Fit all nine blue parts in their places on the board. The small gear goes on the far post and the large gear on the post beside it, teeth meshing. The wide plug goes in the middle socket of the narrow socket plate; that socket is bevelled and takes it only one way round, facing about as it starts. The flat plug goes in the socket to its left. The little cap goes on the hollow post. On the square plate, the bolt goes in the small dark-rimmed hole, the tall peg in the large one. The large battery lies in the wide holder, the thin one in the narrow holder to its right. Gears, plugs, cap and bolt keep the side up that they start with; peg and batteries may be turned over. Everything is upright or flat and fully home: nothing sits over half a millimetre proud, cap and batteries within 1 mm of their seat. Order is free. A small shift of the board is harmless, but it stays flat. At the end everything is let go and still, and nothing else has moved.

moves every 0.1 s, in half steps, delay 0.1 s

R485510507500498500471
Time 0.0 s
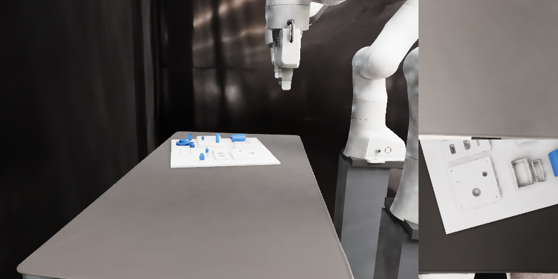C513 R558521572502600498516502599078e669432555 L539519446499600502511498599079e653433431

R470520514500498500471
R451532522500496500486
R442536526500494500508
R460522517
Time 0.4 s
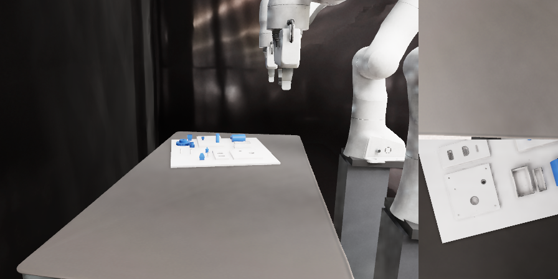C513 R551525575502600498514502599047e660429556 L539519446499600502511498599079e653433431

R461522518
R455526521501496502500
R438540529501494502500
R457530519
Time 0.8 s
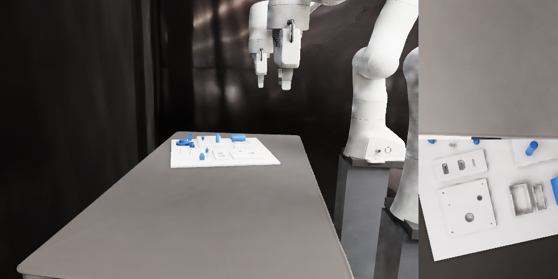C513 R542531579502600498511502599049e647427559 L539519446499600502511498599079e653433431

R461520518500496500500
R457522519
R440540527500496500500
R455532518
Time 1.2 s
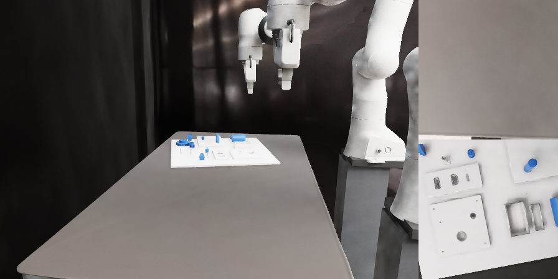C513 R533537583502600498508502600049e634426561 L539519446499600502511498599079e653433431

R461522516500496500500
R455522518501494502500
R439540526
R457532519
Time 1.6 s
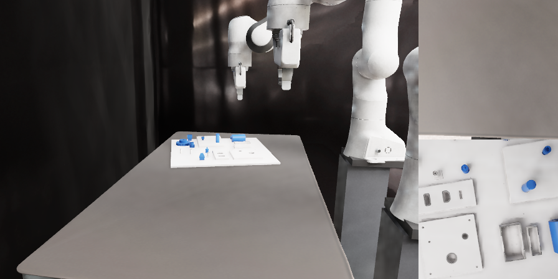C513 R523543586501600499505501600049e621428564 L539519446499600502511498599079e653433431

R461522518500496500500
R455522521498494501500
R440540527500494500500
R457532519
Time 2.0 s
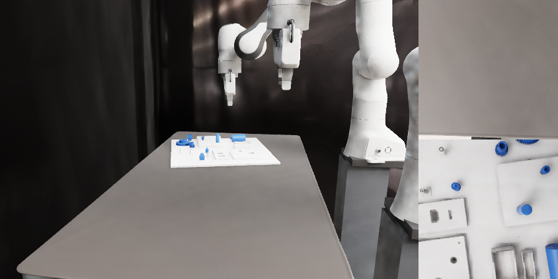C513 R514549591501600499502501600049e609431566 L539519446499600502511498599079e653433431

R460522514
R455522518500496500500
R439540526500494500500
R459532520
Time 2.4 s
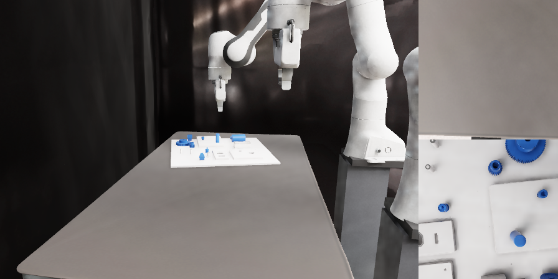C513 R505555594501600500499500600049e599437568 L539519446499600502511498599079e653433431

R461522516498498501500
R454522516498496501500
R438540524500494500500
R458532518
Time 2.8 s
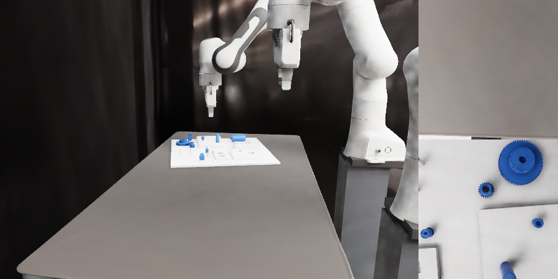C513 R495561598501600500496500600049e589443571 L539519446499600502511498599079e653433431

R461522516500496500500
R454522519
R443538525499496498500
R458534518
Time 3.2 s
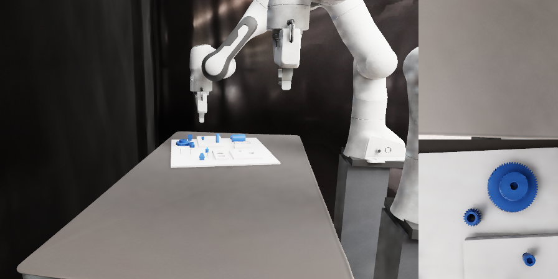C513 R486567602501600500493500600049e581450573 L539519446499600502511498599079e653433431

R469516512498498501500
R472510510
R473520511500498500500
R475522510
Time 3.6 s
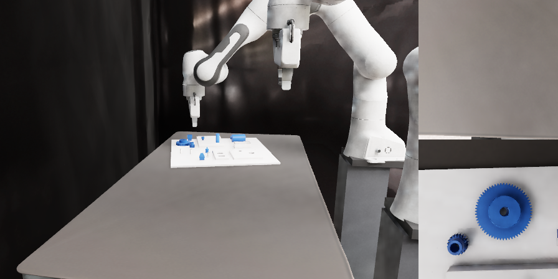C513 R479572605500600500492500600049e576457575 L539519446499600502511498599079e653433431

R484508505500498500500
R487504506
R489508506
R488512507500498500500
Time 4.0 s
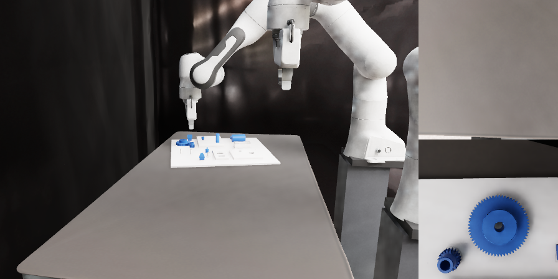C513 R476574606500600500491500600049e573461576 L539519446499600502511498599079e653433431

R489508506
R488506504
R488508504
R491508505
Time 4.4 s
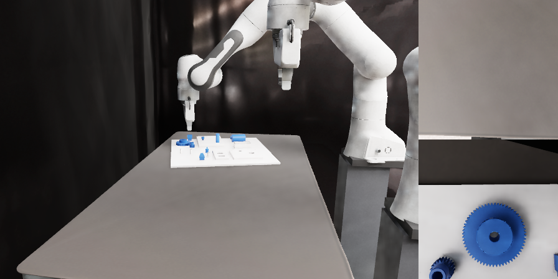C513 R474575607500600500490500599049e572463577 L539519446499600502511498599079e653433431

R497502502
hold
hold
hold
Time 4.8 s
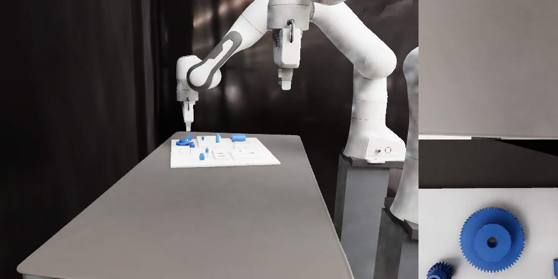C513 R473576608500600500490500599049e571465577 L539519446499600502511498599079e653433431

hold
R488514502
R476526502
R473538504
R481534502
R488524502
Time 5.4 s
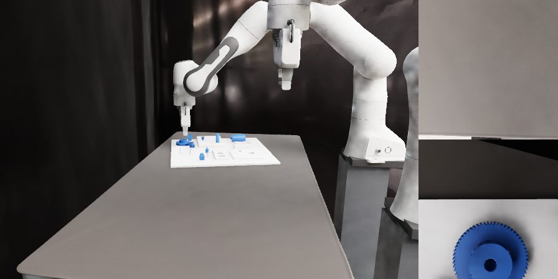C513 R470581608500600500490500599049e568470578 L539519446499600502511498599079e653433431

R488518502
R490516500
R493514501
R496512501
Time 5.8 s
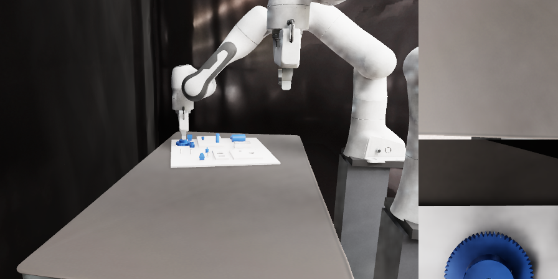C513 R468585608500600500490500599049e566473578 L539519446499600502511498599079e653433431

R498514501
R498512501
R497510500
R497508500
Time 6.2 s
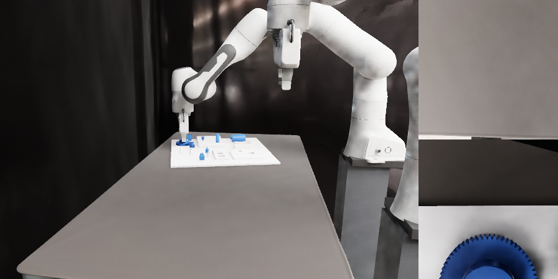C513 R468587608500600500490500599049e565475578 L539519446499600502511498599079e653433431

R497508500
R496504501
hold
hold
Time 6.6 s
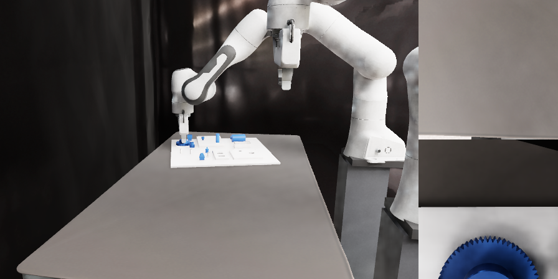C513 R468588608500600500490500599049e565476578 L539519446499600502511498599079e653433431

hold
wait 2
R500502500499500498495
R500502500499500498495
R500500500500500500493
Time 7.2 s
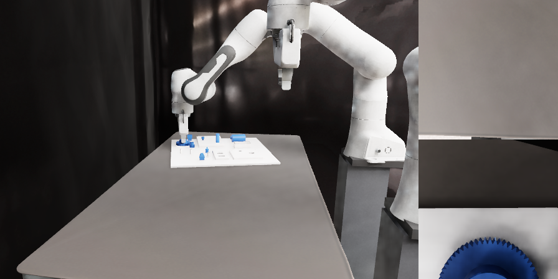C513 R468589608501600500490500599043e565476579 L539519446499600502511498599079e653433431

R500500500500500500493
R502500499500498500495
R502500499500500500493
R502500499500500500495
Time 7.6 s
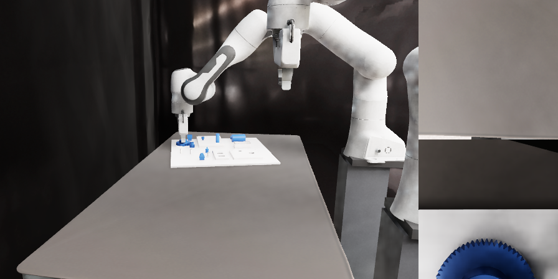C513 R468589608501600500490500599033e565476579 L539519446499600502511498599079e653433431

R500500500500500500495
R500492500500500500506
R500482500
R502470496
R504464492
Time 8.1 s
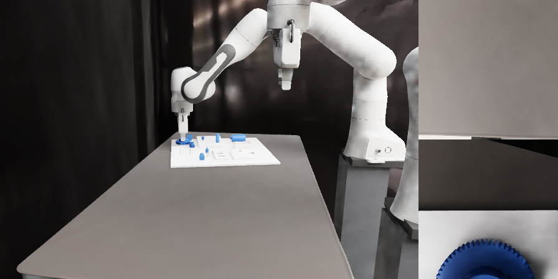C513 R468586608500600500490500599032e566474578 L539519446499600502511498599079e653433431

R510466474
R515470458
R520480438
R519490434
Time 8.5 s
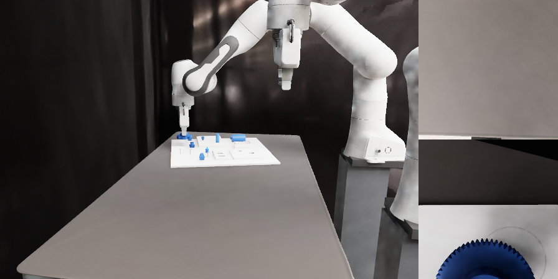C513 R470579601501600499490501599032e568468575 L539519446499600502511498599079e653433431

R521496440
R519498441
R520498438
R518500437
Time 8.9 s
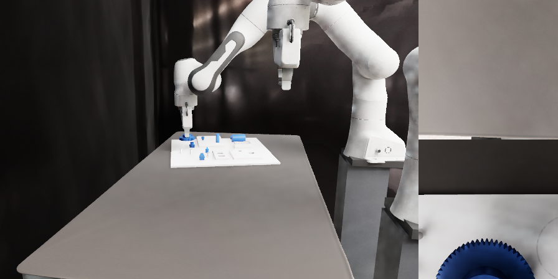C513 R474579588501600499490501599032e571463570 L539519446499600502511498599079e653433431

R513500459
R510500471
R510500474
R509502467
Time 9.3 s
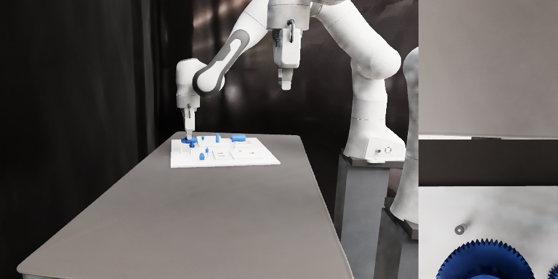C513 R476579579501600499490501599032e572460566 L539519446499600502511498599079e653433431

R506502472
R504500486
R504504492
R504506489
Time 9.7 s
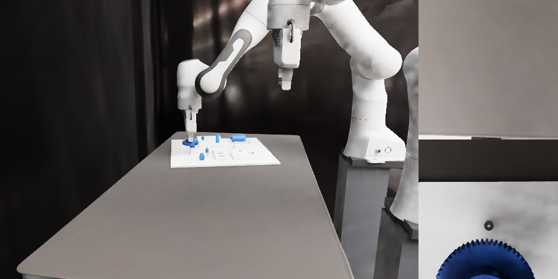C513 R478579574501600499490501599032e572459564 L539519446499600502511498599079e653433431

R503506488
R501504492
R499508498
R498514501
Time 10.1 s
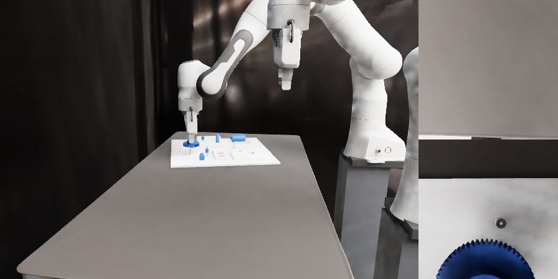C513 R479580571501600499490501599032e572459563 L539519446499600502511498599079e653433431

R498512501
R498504501
R496498501
R498498501
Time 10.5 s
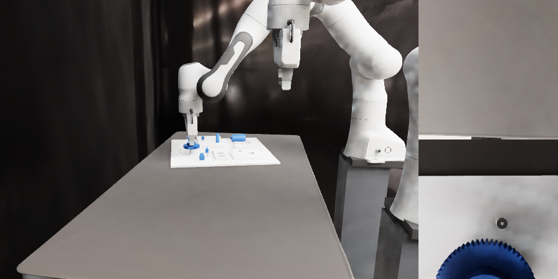C513 R479582571500600500490500599032e572460563 L539519446499600502511498599079e653433431

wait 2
R498504501
R498508501
R498510501
R497508500
R497506500
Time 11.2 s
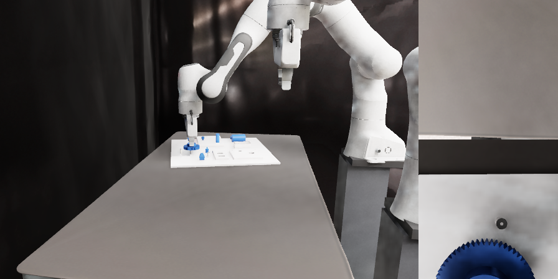C513 R479583572501600500490500599032e571461564 L539519446499600502511498599079e653433431

R497506500
R497508500
R497506500
R498508501
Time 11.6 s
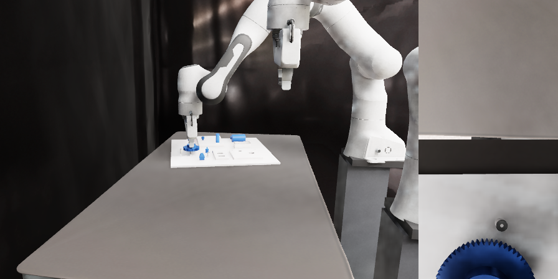C513 R479584572501600500490500599032e571461564 L539519446499600502511498599079e653433431

R498508501
R498510501
R500512500
R500512500
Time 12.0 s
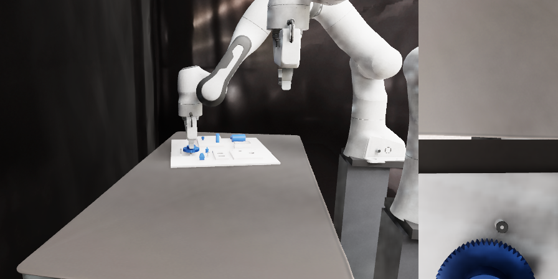C513 R478586572501600500490500599032e570462564 L539519446499600502511498599079e653433431

R500510500
R500510500
R500510500
R500512500
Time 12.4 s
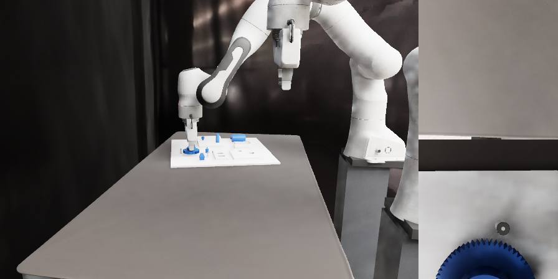C513 R478587572501600500490500599032e570463564 L539519446499600502511498599079e653433431

R500512500
R500508500
R500504500
hold
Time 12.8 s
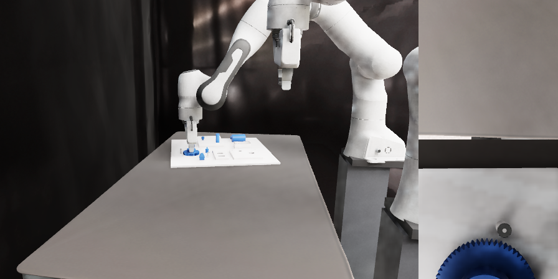C513 R478589572501600500490500599032e569464564 L539519446499600502511498599079e653433431

hold
R500502500500500500514
R500500500500500500510
R500500500500500500506
R497496500
hold
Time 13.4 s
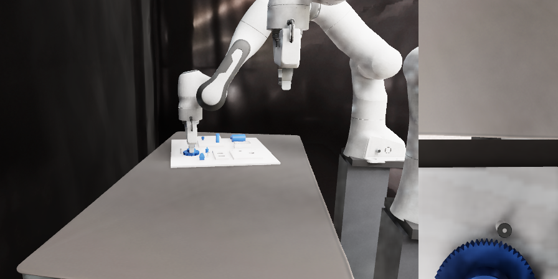C513 R478589572501600500490500599040e569464564 L539519446499600502511498599079e653433431

hold
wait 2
R500488500
R500478500
R504468512
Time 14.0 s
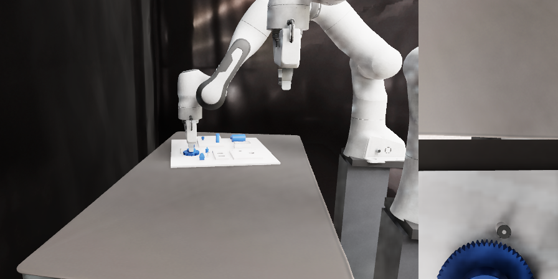C513 R478587572501600500490500599039e569463564 L539519446499600502511498599079e653433431

R507468522
R512476547500498500495
R513484561500498500495
R511494542500500500493
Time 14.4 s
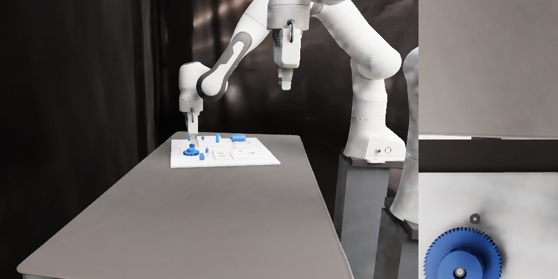C513 R479581578501600500490500599034e572460566 L539519446499600502511498599079e653433431

R509494537
R509494534
R510494548
R509496544
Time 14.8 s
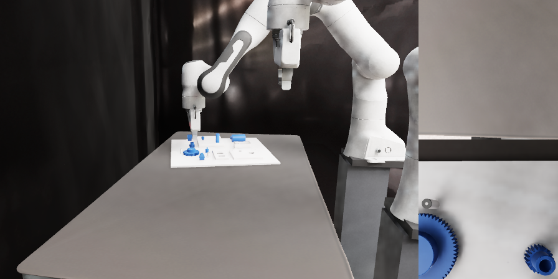C513 R481580588501600500490500599031e573458569 L539519446499600502511498599079e653433431

R503498520
R503498513
R504496515
R505498519
